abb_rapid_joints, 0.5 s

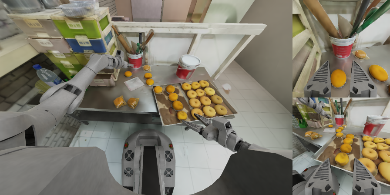R joints -135 -23 35 -145 25 -9 24, 263 -268 83, 72 37 -59, 46 -89 0, 96. L joints 10 35 33 -78 -50 44 8, 816 221 129, 80 -18 -57, -22 -97 -1, 92. Base. Head 0 54. Camera 48 25 612, 59 1 -81, 1 -100 0
T_ROB_R: MoveAbsJ [-135.1,-23.3,35.1,-144.7,25.2,-9.0,24.5], vmax, fine, tool0;
T_ROB_R: g_MoveTo 96.4;
T_ROB_L: MoveAbsJ [9.8,34.7,32.6,-78.0,-50.3,44.3,7.8], vmax, fine, tool0;
T_ROB_L: g_MoveTo 91.7;
Set_base [0.0,0.0,0.0];
Set_head [0.0,54.4];

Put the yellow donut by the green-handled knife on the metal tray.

T_ROB_R: g_MoveTo 97.9;
T_ROB_L: MoveAbsJ [12.6,24.7,21.5,-78.1,-50.0,59.1,22.8], vmax, fine, tool0;
T_ROB_L: g_MoveTo 93.1;
Set_base [-0.1,0.0,0.0];
Set_head [0.0,54.3];
